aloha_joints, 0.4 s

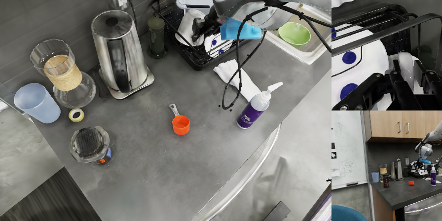R joints -7 25 -6 -104 35 145 -17, 717 -120 113, 39 20 -90, 29 90 33, 28. Camera 379 322 643, 34 -30 -89, -66 -75 0
[-0.120, 0.428, -0.109, -1.820, 0.607, 2.537, -0.294, 0.31]

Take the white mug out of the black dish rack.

[-0.123, 0.428, -0.107, -1.825, 0.609, 2.543, -0.299, 0.00]
